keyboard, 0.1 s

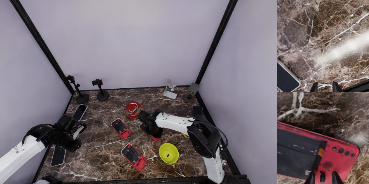R 79 803 352, 7 99 11, 91 -2 -42, 25. L -366 695 246, 7 99 15, 92 0 -40, 24. Camera 826, -2 73 68, 100 3 0

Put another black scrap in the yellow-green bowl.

R> d1 w1 x1
